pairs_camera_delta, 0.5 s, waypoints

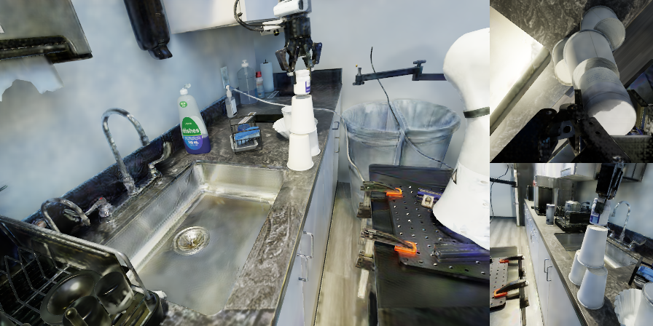R 172 -254 746, 17 91 37, 95 -26 19, 48. Camera 431, -14 -87 -48

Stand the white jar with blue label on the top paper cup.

position x=+1 y=+8 z=+5 rotation rx=+0.0 ry=+0.0 rz=-0.3 grip=-40
